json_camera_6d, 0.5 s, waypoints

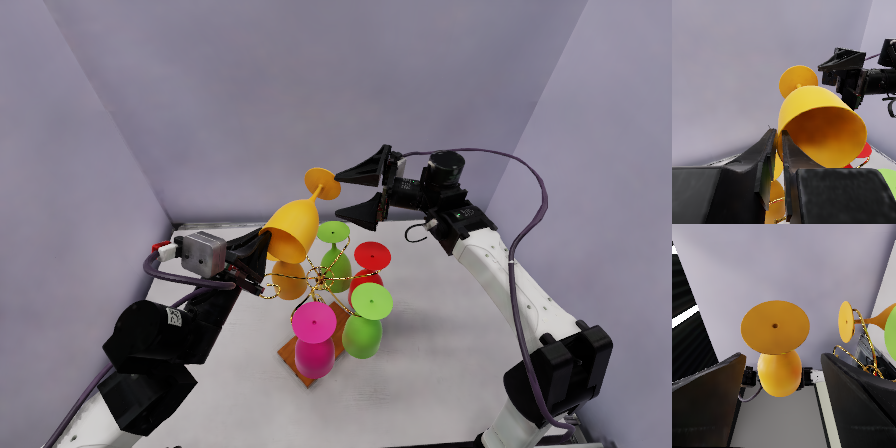R 12 -55 576, -96 -19 19, 0 70 71, 78. L -118 17 488, 37 -86 35, 92 28 -27, 5. Camera 831, 0 -69 -72
{"right": {"position": [0.012, -0.055, 0.576], "rotation": [0.270, -0.683, 0.679, 0.001, 0.705, 0.709], "gripper": 0.078}, "left": {"position": [-0.118, 0.017, 0.488], "rotation": [-0.138, -0.423, -0.895, 0.919, 0.281, -0.275], "gripper": 0.005}}

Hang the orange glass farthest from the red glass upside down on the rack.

{"right": {"position": [0.014, -0.059, 0.566], "rotation": [0.259, -0.697, 0.668, 0.003, 0.692, 0.722], "gripper": 0.079}, "left": {"position": [-0.089, 0.033, 0.473], "rotation": [-0.172, -0.432, -0.885, 0.871, 0.353, -0.341], "gripper": 0.000}}
